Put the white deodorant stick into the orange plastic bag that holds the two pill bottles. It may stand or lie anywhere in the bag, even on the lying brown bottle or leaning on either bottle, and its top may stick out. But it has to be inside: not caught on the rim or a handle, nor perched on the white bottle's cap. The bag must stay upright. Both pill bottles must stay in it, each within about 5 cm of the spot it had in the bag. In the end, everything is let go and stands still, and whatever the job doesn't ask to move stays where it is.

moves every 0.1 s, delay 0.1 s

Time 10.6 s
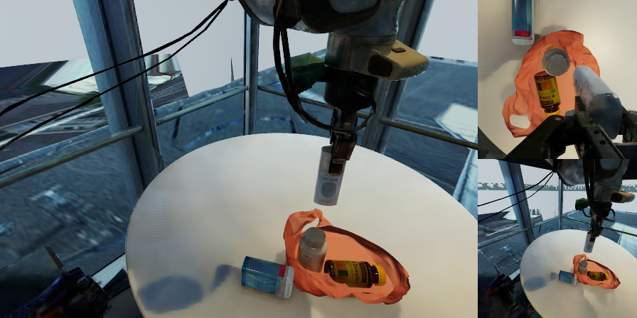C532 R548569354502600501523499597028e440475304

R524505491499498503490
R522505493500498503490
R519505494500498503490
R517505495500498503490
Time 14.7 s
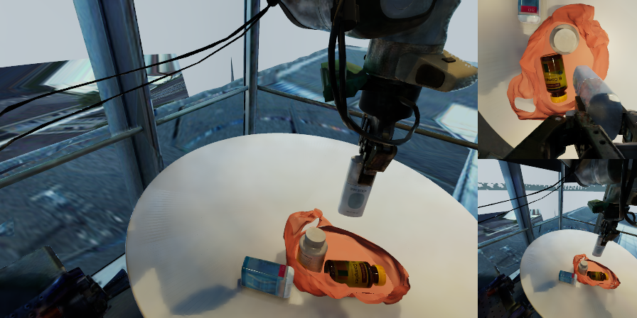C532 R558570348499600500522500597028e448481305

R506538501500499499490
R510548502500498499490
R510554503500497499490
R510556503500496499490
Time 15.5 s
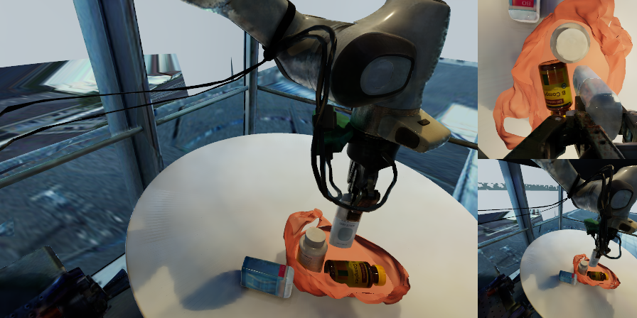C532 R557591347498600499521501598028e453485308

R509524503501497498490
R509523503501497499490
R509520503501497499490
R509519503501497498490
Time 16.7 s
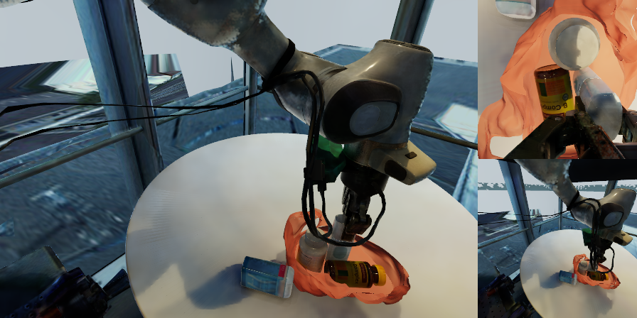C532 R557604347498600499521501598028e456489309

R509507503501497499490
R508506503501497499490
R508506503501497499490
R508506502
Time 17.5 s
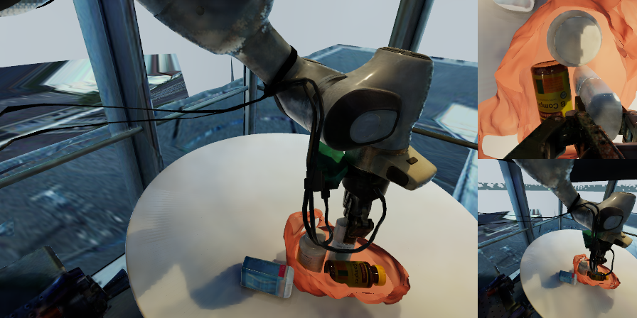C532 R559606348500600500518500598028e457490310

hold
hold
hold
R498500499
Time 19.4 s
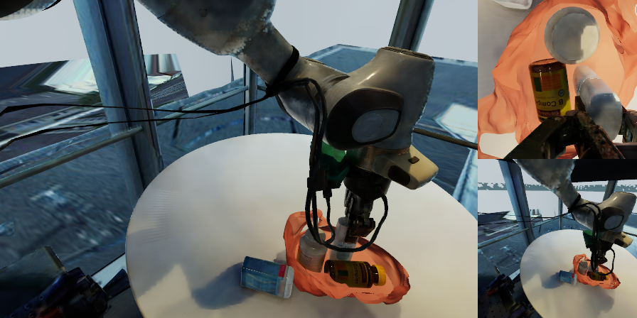C532 R560606348499600500518500598028e458491310

R499499500500501500540
R500499500500501500538
R500499499500501500529
R500499499500500500521
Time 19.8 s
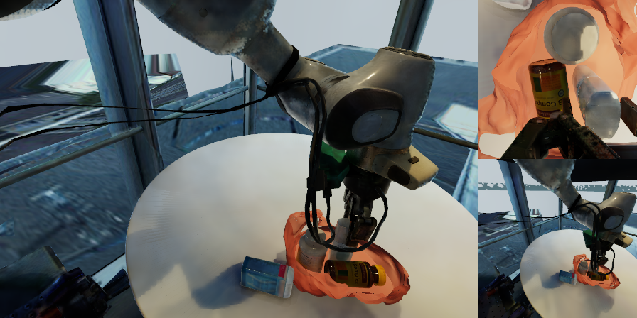C532 R560606348499600500518500598058e458491310

R500499499500500500512
hold
hold
hold
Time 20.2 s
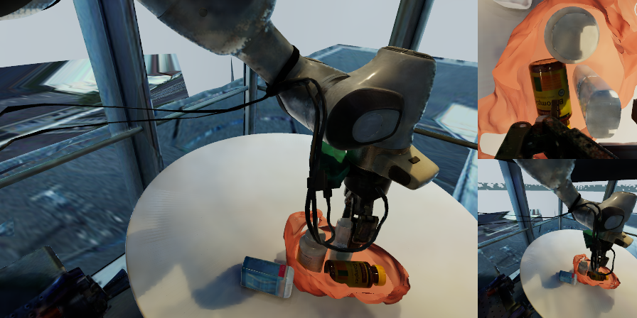C532 R560606348499600500519500598075e458491310

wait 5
R499488500500500499513
R499476500500500499513
R499456500500500500511
R499441500
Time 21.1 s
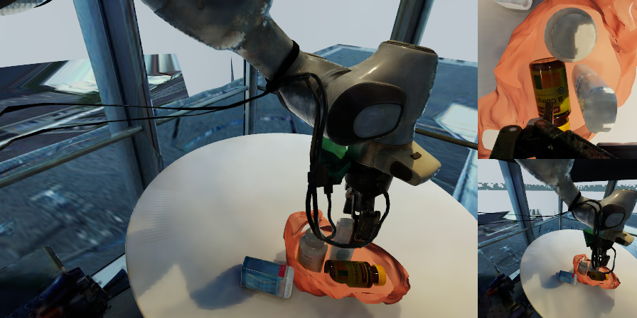C532 R560602348500600501519499598087e456489309

R500431500
R501427499
R501450498
R502474497
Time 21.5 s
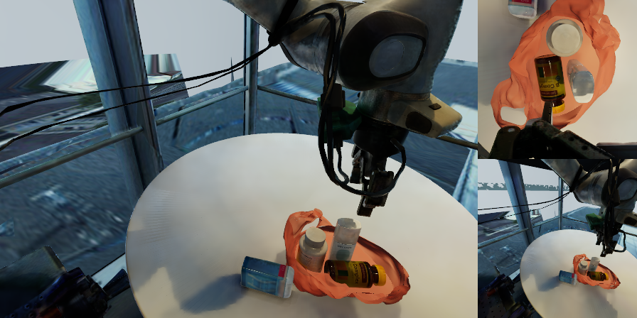C532 R559582349499600502518498598088e452484307

R503496497
R504506498
R504508498
R505507498
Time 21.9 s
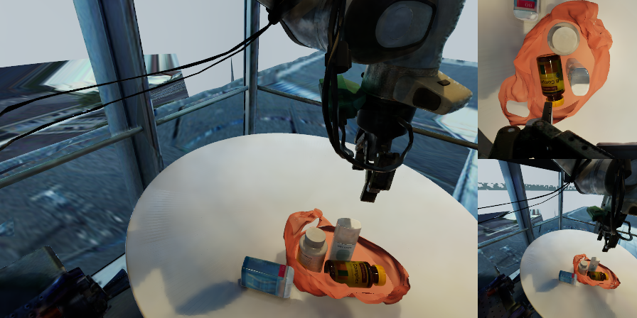C532 R558577348499600502519498598088e450482306

R505504499
R505501500
R505499502
R504498502
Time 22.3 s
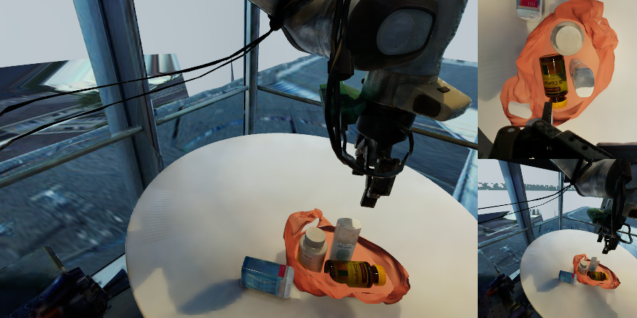C532 R559579348498600501518500598088e451483306

R503499502
R502500501
hold
hold
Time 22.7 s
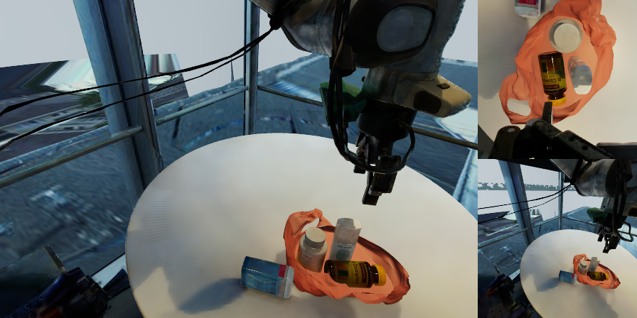C532 R560578348499600500518500598088e451483306

hold
hold
hold
hold
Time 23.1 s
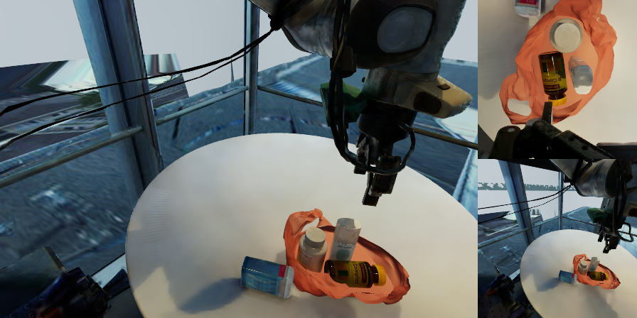C532 R560578348499600500519500598088e451483307

hold
hold
hold
hold
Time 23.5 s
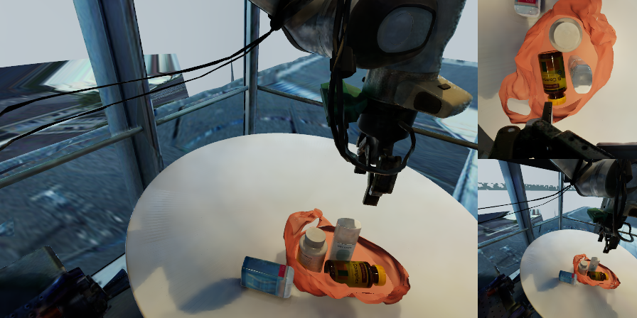C532 R560578348500600500519500598088e451483307

hold
hold
hold
hold
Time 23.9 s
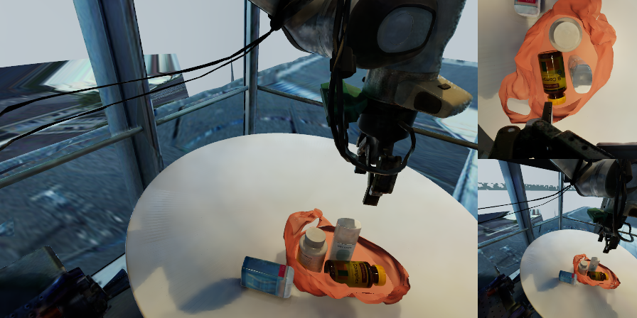C532 R560578348500600500519500598088e451483307

done
